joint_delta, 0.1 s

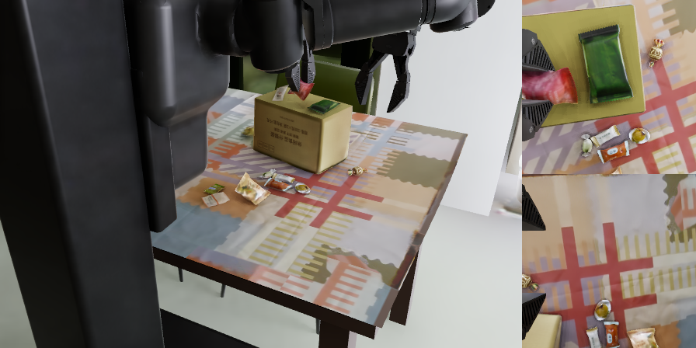R joints -108 -56 120 -73 -25 -68 94, 397 -300 217, -25 10 -96, 14 99 7, 63. L joints -92 3 -90 -61 11 37 -91, 482 -70 200, -19 -11 -98, -91 39 13, 27. Camera -726 -599 656, 77 41 -48, 47 -88 0

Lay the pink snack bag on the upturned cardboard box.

R500500500500500500500501 L511481492558499467508495
